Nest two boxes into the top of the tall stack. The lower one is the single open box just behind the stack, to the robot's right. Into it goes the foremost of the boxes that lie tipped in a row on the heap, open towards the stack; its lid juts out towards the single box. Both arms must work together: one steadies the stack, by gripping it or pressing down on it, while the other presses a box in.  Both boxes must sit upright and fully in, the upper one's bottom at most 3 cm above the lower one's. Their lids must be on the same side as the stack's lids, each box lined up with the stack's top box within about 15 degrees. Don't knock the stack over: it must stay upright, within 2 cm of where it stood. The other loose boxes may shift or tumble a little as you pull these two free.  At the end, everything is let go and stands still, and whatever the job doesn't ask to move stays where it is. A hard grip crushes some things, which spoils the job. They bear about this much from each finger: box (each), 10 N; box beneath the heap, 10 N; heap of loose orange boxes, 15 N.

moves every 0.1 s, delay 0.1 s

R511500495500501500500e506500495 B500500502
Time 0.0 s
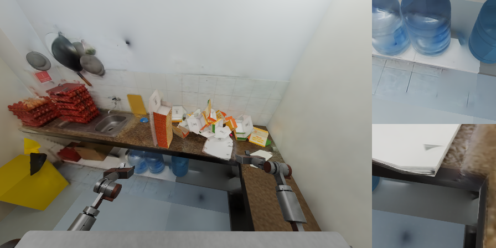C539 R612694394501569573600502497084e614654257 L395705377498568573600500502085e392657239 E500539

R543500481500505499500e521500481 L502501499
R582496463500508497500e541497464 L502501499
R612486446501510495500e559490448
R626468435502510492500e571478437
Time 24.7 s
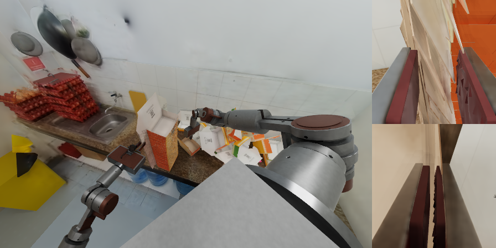C544 R517722435493600502576504564002e555605370 L445639356535516592592515463016e406653208 E464543

R489449528504507501500e501451522
R488437531504509501500e503445521
R491430530504511502500e506440520
R494425527504512502500e511432518
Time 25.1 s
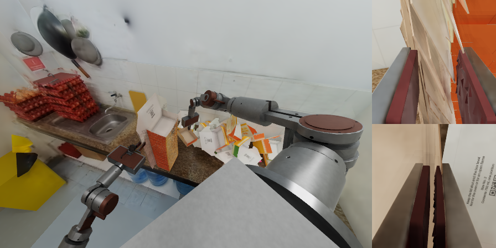C544 R513699446493599507584502554002e556584379 L445639356534516593592515463016e406653208 E464543

R498419524505513503500e516427514
R503415518505514503500e522422509
R507412513505514504500e527421503
R511413506505514505500e531422496
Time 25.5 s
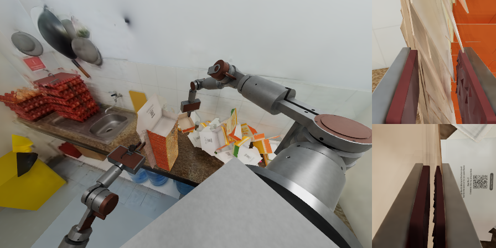C544 R513666453491598515593503535002e564554384 L445639356535516592592515463016e406653208 E464543

R515415498505515506500e536423489
R518418490504515506500e540428483
R520422483503514507500e543434478
R521429477503514508500e546440473
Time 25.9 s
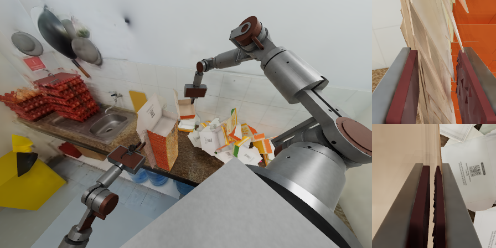C544 R519632450487597522599510514002e579523379 L445639356535516592592515463016e406653208 E464543

R521436472503513508500e547447469
R520444468502512508500e547455467
R519452465502511509500e546463466
R518459465502509509500e545471467
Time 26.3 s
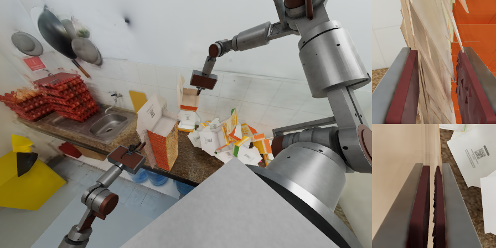C544 R528607437481594528597522494002e597502366 L445639356535516592592515463016e406653208 E464543

R515466466501508508500e541478469
R513473468500507507500e535484472
R511479471500505506500e530488476
R508484476500504505500e524492480
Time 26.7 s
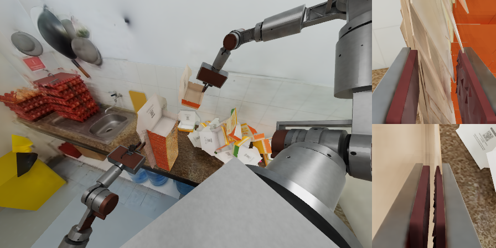C544 R534594423474591532593532483002e613493354 L445639356535516592592515463016e406653208 E464543

R505490483500503504500e518496486
R503494490e510498492
R502498497e504499497
R500500500
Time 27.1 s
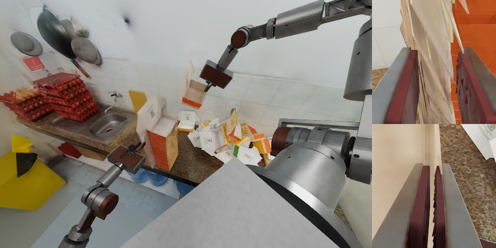C544 R536590417471590532591536480002e620491349 L445639356535516592592515463016e406653208 E464543

hold
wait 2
R494498496e494495497
R476494487502501501500e478485493
R456492473503502501500e459474486
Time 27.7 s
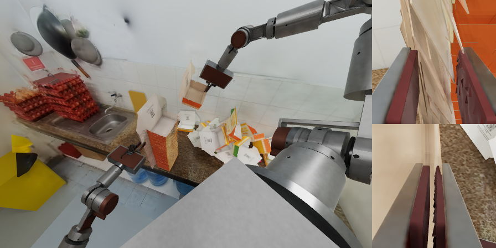C544 R535590416472590533591537479002e616489347 L445639356535516592592515463016e406653208 E464543

R442494459503501501500e442467479
R438500448502501501500e431466470
R442508441502502500500e426470463
R452516439501503500500e428477459
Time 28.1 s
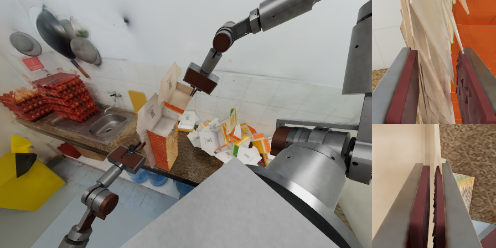C544 R511589398471588537589540476002e594477338 L445639356535516593592515463016e406653208 E464543

R465520445500502499500e436485460
R478519457500502499500e450491466
R488513474e469496478
R496506490e488499491
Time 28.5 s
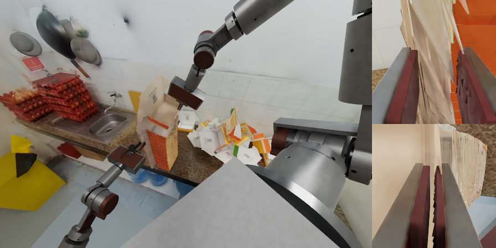C544 R497596377472588538588540474002e571471324 L445639356535516593592515463016e406653208 E464543

R499502498
hold
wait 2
R498505502
R495511503500501500500
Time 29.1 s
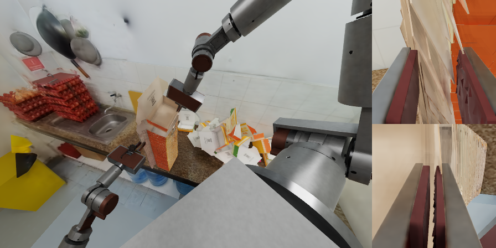C544 R496597376472588538588540474002e567470322 L445639356535516593592515463016e406653208 E464543

R494513503
R494512503
R496513503
R497514503
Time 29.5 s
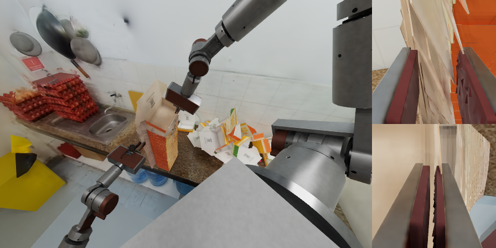C544 R493601377472588539587540473002e562472323 L445639356535516593592515463016e406653208 E464543

R499509502
R501506497
R503506493
R502504495
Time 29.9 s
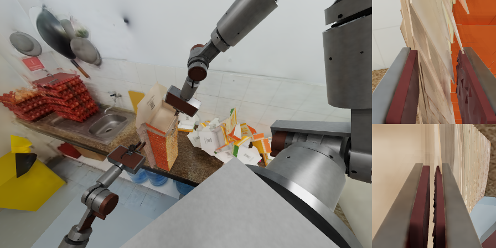C544 R493605377472588539587540472002e558473324 L445639356535516593592515463016e406653208 E464543

R499504501497500497500
R498506504494501495500
R498507504492501495500e515514539
R497506503493500496500e513514534
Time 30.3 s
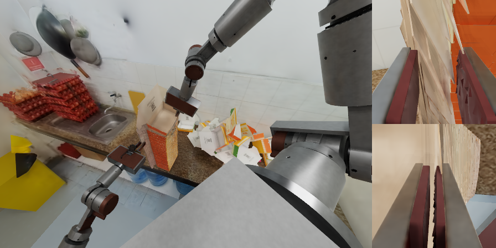C544 R494607378477591534589534470002e559475329 L445639356535516593592515463016e406653208 E464543

R498505503496500497500
R499505502497500498500
R499505502
R499505502498500499500
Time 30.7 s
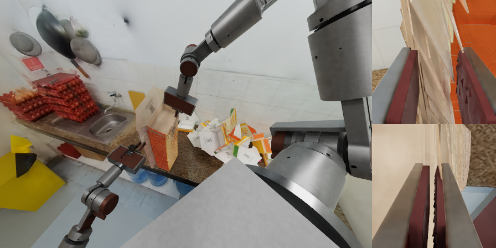C544 R493609379480594529590529468002e562479338 L445639356535516592592515463016e406653208 E464543

R499504502
R499504502498501499500
R498503502
R499503501
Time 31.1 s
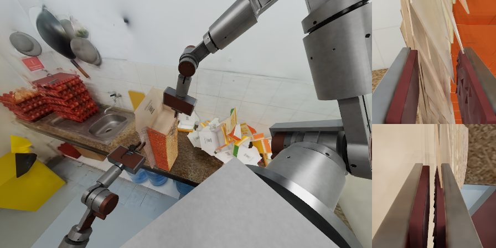C544 R492610380481595527591527468002e561481341 L445639356535516592592515463016e406653208 E464543

R500502501
R500503500
R499503500
R499503500
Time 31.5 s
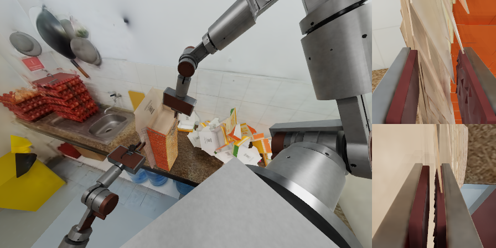C544 R492611380482595526591527467002e561482341 L445639356535516592592515463016e406653208 E464543

R500503501
R500503501
R499503500
R499504500
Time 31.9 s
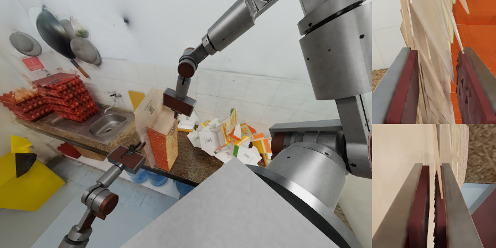C544 R491612380481595526591527467002e560482342 L445639356535516593592515463016e406653208 E464543

R500504500
R500503500
hold
hold
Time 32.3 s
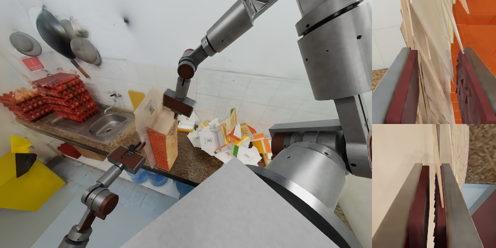C544 R491613380481595526591527467002e560483342 L445639356535516593592515463016e406653208 E464543

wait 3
R500495499499499499500
R500491496499499498500
R500492494496499500500
R499494492493498502500
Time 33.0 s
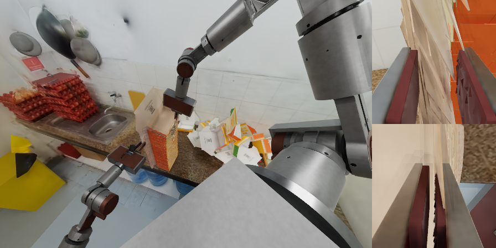C544 R492612379483596524591525467002e561483343 L445639356535516592592515463016e406653208 E464543

R499497494492499503500
R499499496493499503500
R499502499496499502500
R499504501
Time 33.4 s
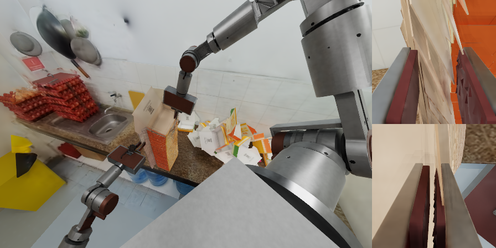C544 R492611377479597515591525467002e568485349 L445639356535516592592515463016e406653208 E464543

R500504501499500500500
R500504501e505508510
R500504501498500500500e505508510
R500504501
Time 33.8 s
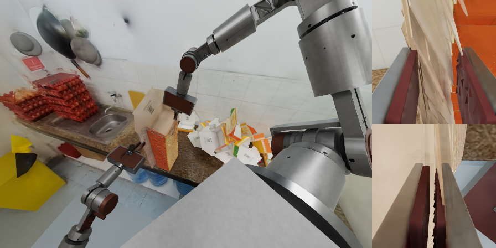C544 R491612377478597513591525466002e570488352 L445639356534516593592515463016e406653208 E464543

R500502501
R500502501499499501500
R500503501
R500503501498500501500
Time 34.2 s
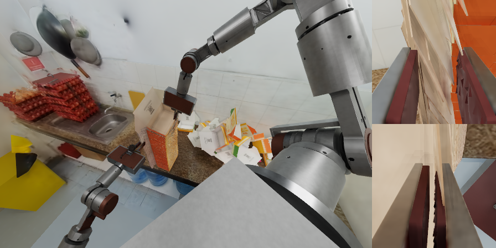C544 R491613378478597511591525467002e570489354 L445639356534516593592515463016e406653208 E464543

R500502501
R501502501498500500500
R500502501e504506507
R500503501
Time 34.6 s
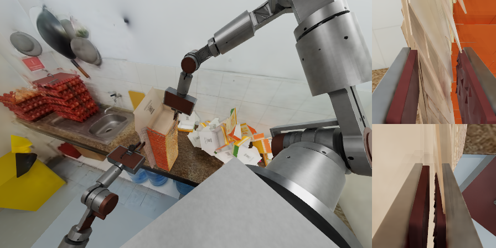C544 R491614378477597509591525466002e572491356 L445639356534516593592515463016e406653208 E464543

R500504501499499501500
R500503501
R500503501
hold
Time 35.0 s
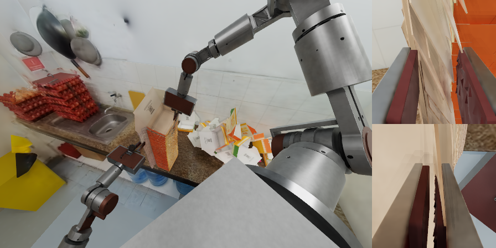C544 R490615378476597507591525466002e573493358 L445639356534516593592515463016e406653208 E464543

hold
hold
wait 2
R500496496502502501521
R499492492504503501521
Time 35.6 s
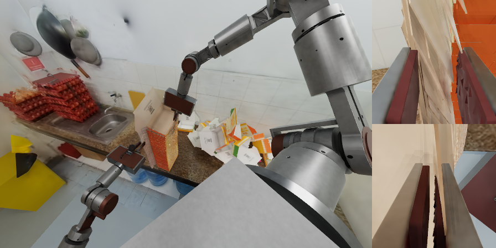C544 R491615378476597507591525466008e572492358 L445639356534516593592515463016e406653208 E464543

R497494489506502500508
R495499487506501499500
R495501487505500498500
R495501487505500498500
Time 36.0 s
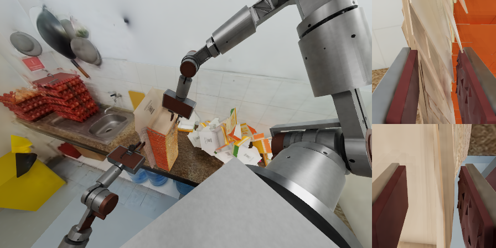C544 R489614374476596514589528465023e568487351 L445639356534516593592515463016e406653208 E464543

R495501487505501498500
R497500492504500498500
R497501493503500498500
R496503491504501499500
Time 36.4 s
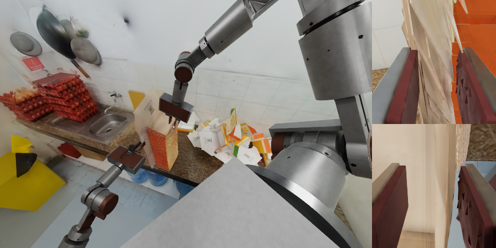C544 R487614369479596521590527466023e558483341 L445639356534516593592515463016e406653208 E464543

R496503490504500499500
R496502491504500498500
R497502493503501498500
R497502493503500499500
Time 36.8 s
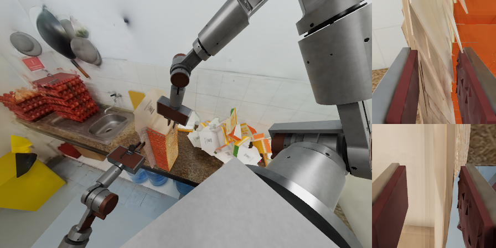C544 R486615365482595527590527466023e552481334 L445639356534516593592515463016e406653208 E464543

R497502493503500499500
R498502494
R499501497e499502501
R499501497502501500500e499502503
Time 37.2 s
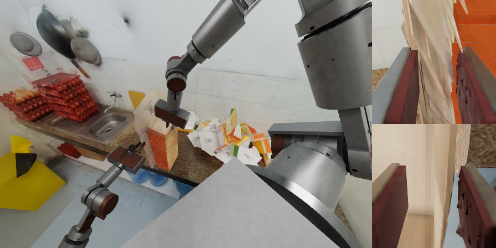C544 R485616363483594530590527467023e547480329 L445639356534516593592515463016e406653208 E464543

R498502496
R498502496502499499500
R498502497
R498502497
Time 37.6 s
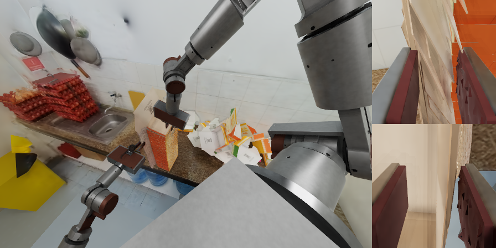C544 R484616362483593532590528467023e546480328 L445639356534516593592515463016e406653208 E464543

R499501497501501499500
R499501497
R499501497e501503507
R499501498501500500500e504504510
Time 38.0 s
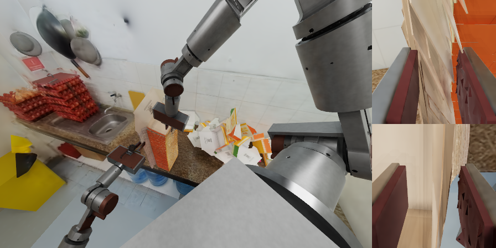C544 R484616361485593534590527467023e544480326 L445639356534516593592515463016e406653208 E464543

R499501498
R499501498501500500500
R499501498
R499501498501500499500e500503506
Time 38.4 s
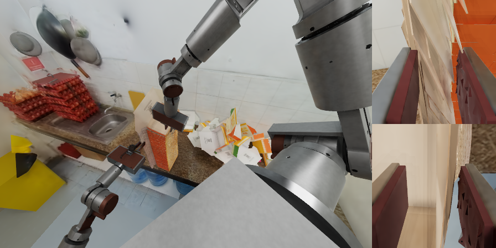C544 R483616360485592535590528467023e544481328 L445639356534516593592515463016e406653208 E464543

R499501497e501504508
R499502497501500499500
R499501498
Re502503508
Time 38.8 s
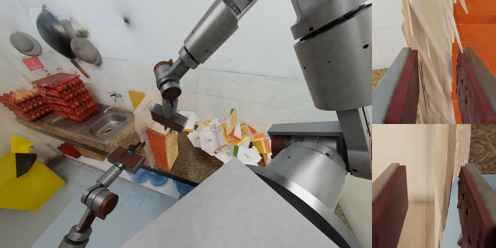C544 R483617359486592536590527467023e544482329 L445639356534516593592515463016e406653208 E464543

Re504503509
hold
hold
hold
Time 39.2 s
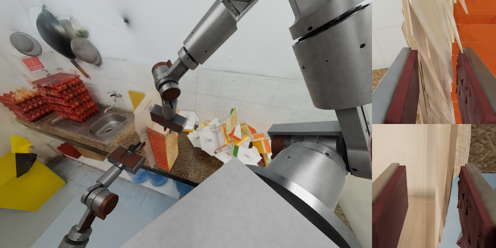C544 R482617358486592536591527468023e544482330 L445639356534516593592515463016e406653208 E464543

R500501500501500500482
R500501500501500500482
R500500500500500500495
hold
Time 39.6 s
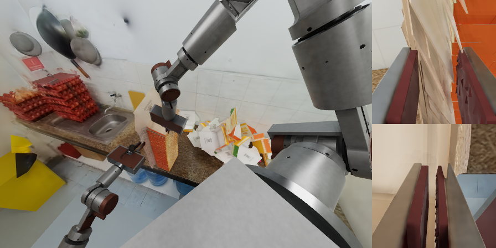C544 R482617358486592537591527468003e543483330 L445639356534516593592515463016e406653208 E464543

hold
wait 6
R501494498496498501500
R502487497492496502500
R501487496491498504500
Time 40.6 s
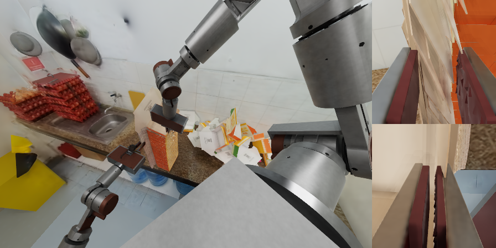C544 R483616358484593533591526469002e547483333 L445639356534516593592515463016e406653208 E464543

R500489494491499504500
R499497496493499502500
R500503500496500502500
R500505501
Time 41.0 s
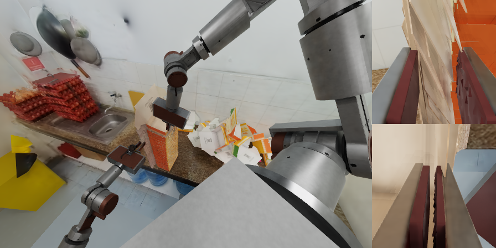C544 R483612357480595523591527467002e558484342 L445639356534516593592515463016e406653208 E464543

R500504502498500501500
R500505502
R500504501498500500500
R499504501
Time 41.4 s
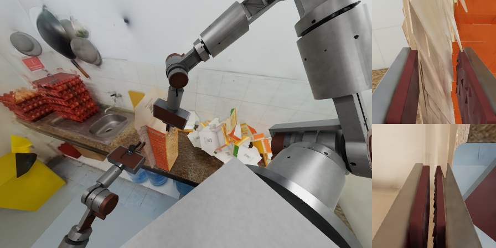C544 R483614357478596520590527467002e559486345 L445639356534516593592515463016e406653208 E464543

R499504501
R500504501
R500503501
R500503501
